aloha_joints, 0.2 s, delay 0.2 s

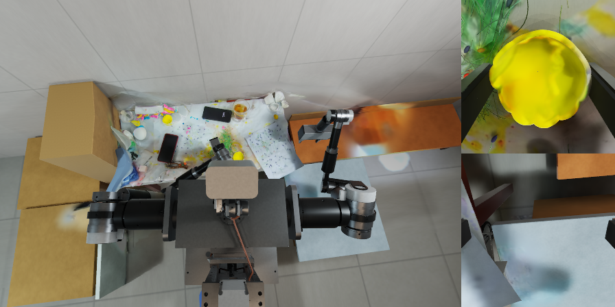R joints 119 -74 -85 -105 15 135 -3, 388 -413 75, -1 -1 -100, 2 -100 1, 82. L joints -93 -106 158 -107 13 122 8, 316 61 20, 13 4 -99, -93 -35 -14, 51. Camera -40 8 1227, 30 -1 -95, -1 -100 0
[-1.627, -1.849, 2.754, -1.865, 0.226, 2.123, 0.138, 0.63, 2.073, -1.299, -1.482, -1.837, 0.263, 2.362, -0.046, 1.00]

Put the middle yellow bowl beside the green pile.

[-1.637, -1.864, 2.755, -1.881, 0.225, 2.163, 0.141, 0.81, 2.069, -1.301, -1.483, -1.838, 0.262, 2.359, -0.045, 1.00]
